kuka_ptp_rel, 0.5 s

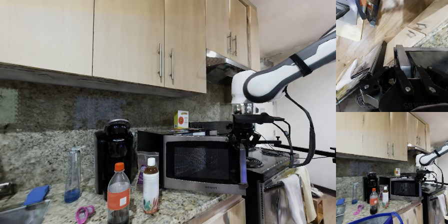R joints -19 -29 -11 -144 -12 121 50, 349 -224 223, 3 -11 -99, 95 31 -1, 28. Camera 367 429 373, 47 -88 5, -88 -47 0

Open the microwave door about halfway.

PTP_REL {A1 -0.12, A2 -1.40, A3 1.48, A4 -1.13, A5 0.57, A6 -0.58, A7 3.23}
GRIP(0.1)
